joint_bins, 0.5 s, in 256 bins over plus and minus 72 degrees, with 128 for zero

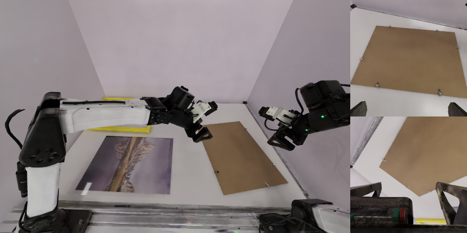R joints 4 60 63 -65 -1 -45, 246 -381 225, 47 4 -88, -68 66 -33, 90. L joints -57 118 100 -19 13 10, 285 -115 205, 22 -78 -59, -96 -28 0, 90. Camera -89 6 590, 76 0 -66, 2 -100 1

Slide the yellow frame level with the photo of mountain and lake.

128 128 128 128 128 128 255 128 128 128 128 128 128 255
